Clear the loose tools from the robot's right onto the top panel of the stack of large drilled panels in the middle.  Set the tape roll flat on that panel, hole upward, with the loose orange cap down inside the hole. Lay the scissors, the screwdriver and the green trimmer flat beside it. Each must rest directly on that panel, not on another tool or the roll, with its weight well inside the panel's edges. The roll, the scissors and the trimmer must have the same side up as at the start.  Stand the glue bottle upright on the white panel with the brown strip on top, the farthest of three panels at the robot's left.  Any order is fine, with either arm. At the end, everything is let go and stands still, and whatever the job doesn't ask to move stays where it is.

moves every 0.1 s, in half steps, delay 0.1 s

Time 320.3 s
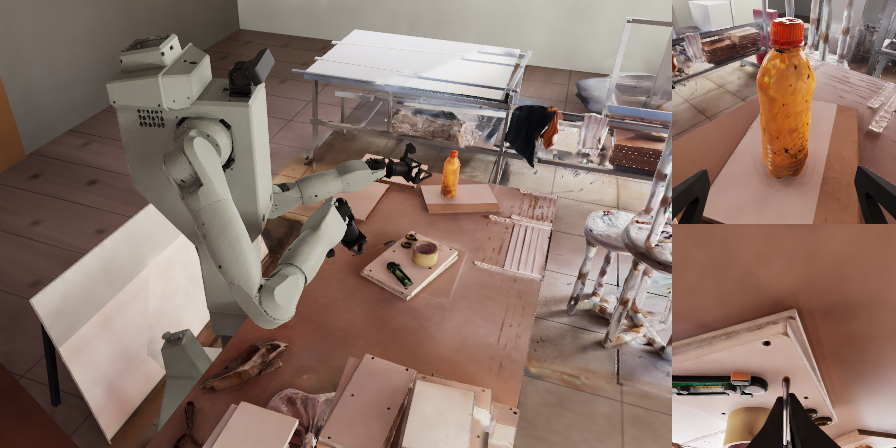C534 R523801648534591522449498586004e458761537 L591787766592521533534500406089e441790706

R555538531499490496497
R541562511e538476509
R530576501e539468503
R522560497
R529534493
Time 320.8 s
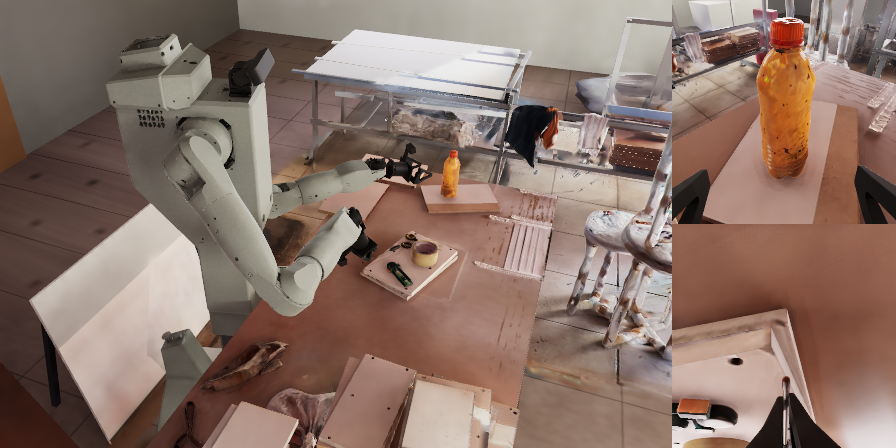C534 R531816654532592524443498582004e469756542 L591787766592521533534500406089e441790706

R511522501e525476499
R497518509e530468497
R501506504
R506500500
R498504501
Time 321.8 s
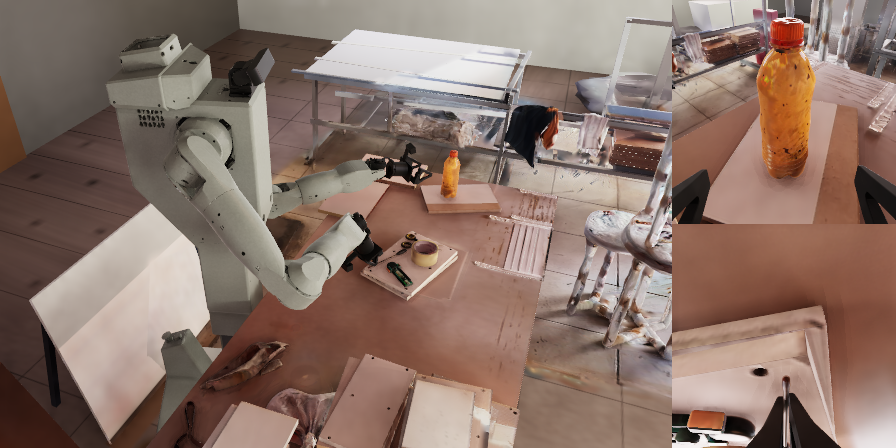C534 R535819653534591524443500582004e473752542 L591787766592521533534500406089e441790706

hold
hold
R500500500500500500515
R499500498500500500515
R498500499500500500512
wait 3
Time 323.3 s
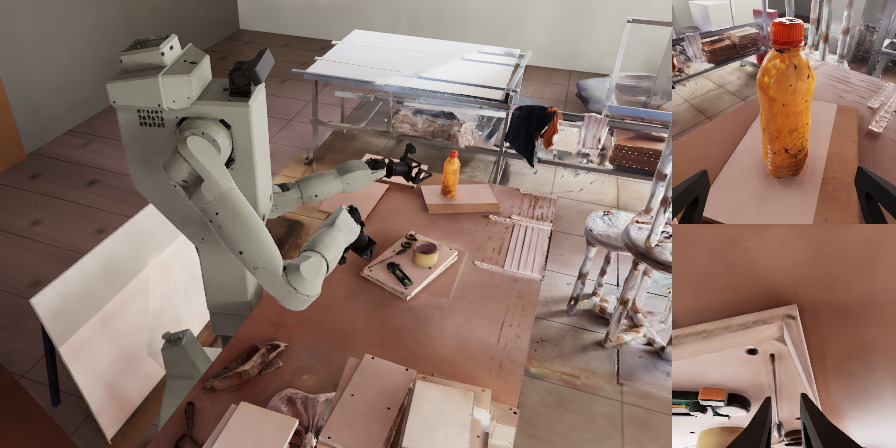C534 R529810651531592523445498584017e474748539 L591787766592521533534500406089e441790706

R551444510496528516500
R553460524496530522500e558470554
R559470528495534526500e565466564
R565464528495536526500
R571458527497536524500
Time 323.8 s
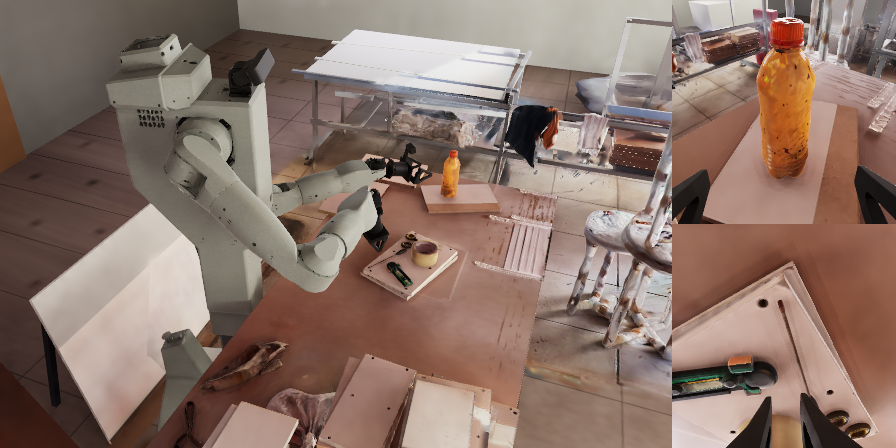C534 R539801652516598511470494595017e486741547 L591787766592521533534500406089e441790706

R563464527497534524500
R556470525496530522500
R554472526496530522500
R549474523496528522500e541460561
R547474523496528520500e543452558
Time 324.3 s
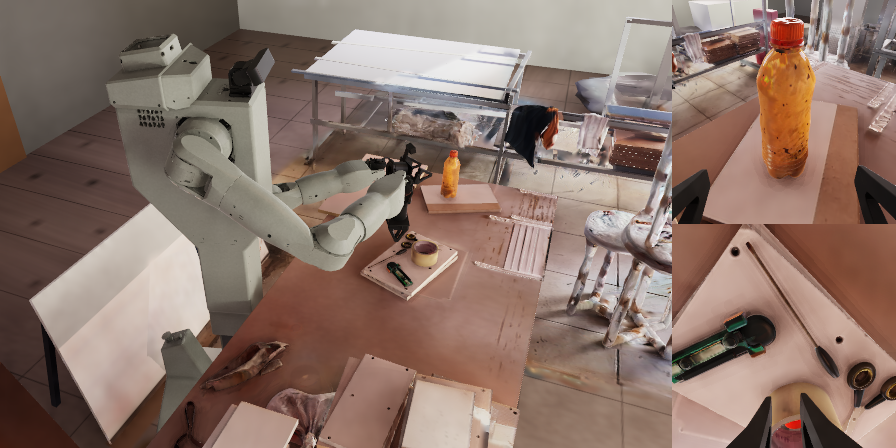C534 R553794657496600505501495600017e496736563 L591787766592521533534500406089e441790706

R551466518496526516500
R548468519496524516500
R532480515499516511500
R519488513500510506500e522460523
R505496509e516464506
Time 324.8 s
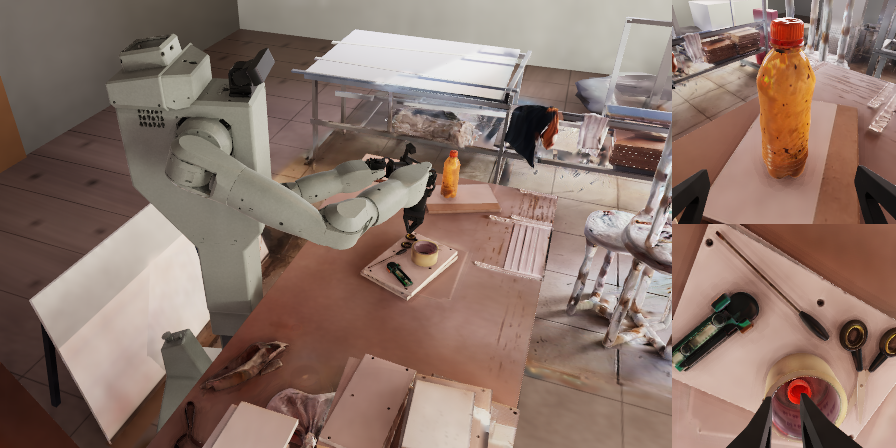C534 R562789661483599505520499598017e502728575 L591787766592521533534500406089e441790706

R512492498
R513482502
R506492500
hold
hold
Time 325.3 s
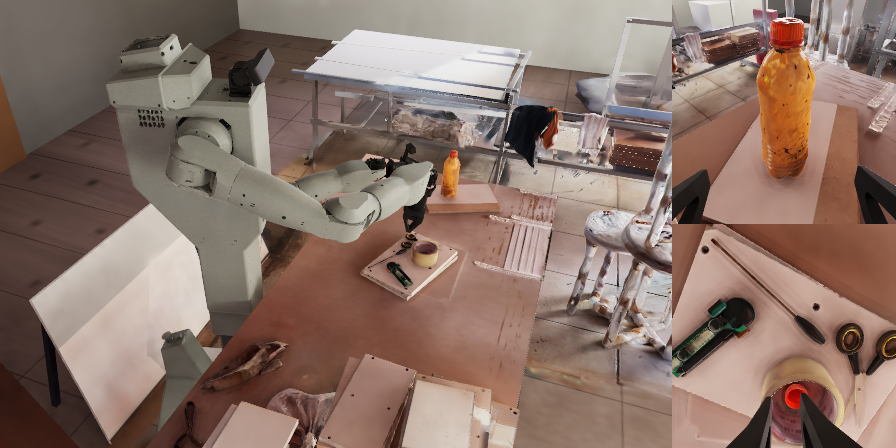C534 R562788661482598504521500598017e504724575 L591787766592521533534500406089e441790706

hold
hold
hold
hold
hold
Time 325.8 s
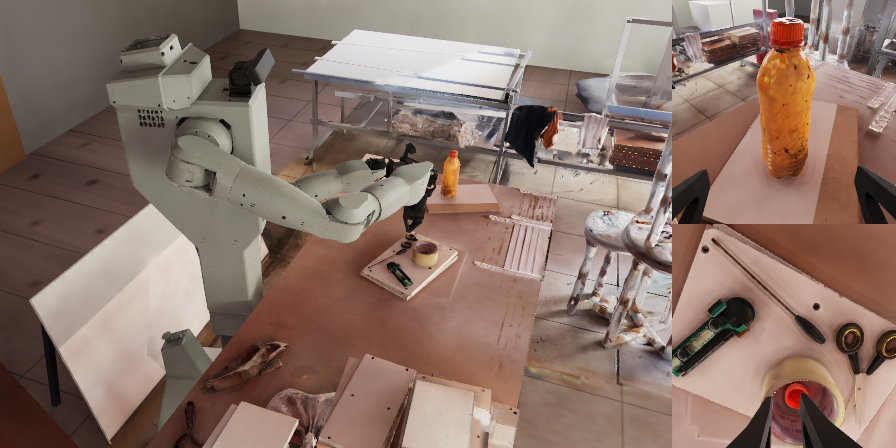C534 R563788661483598504521500598017e504724575 L591787766592521533534500406089e441790706

hold
hold
hold
hold
hold
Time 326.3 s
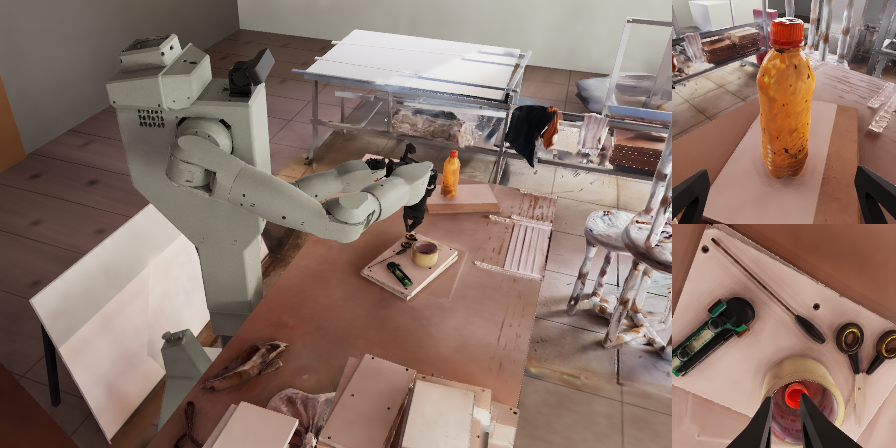C534 R563788661483598504521500598017e504724575 L591787766592521533534500406089e441790706

hold
hold
hold
hold
hold
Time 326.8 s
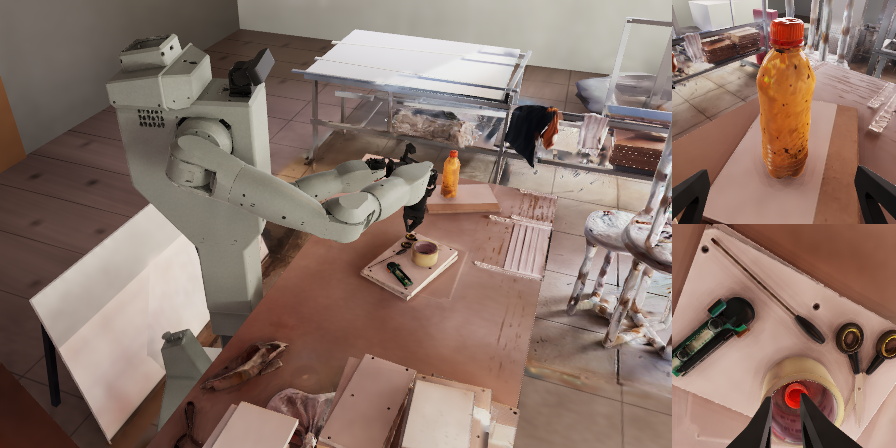C534 R563788661483598504521500598017e504724575 L591787766592521533534500406089e441790706

done
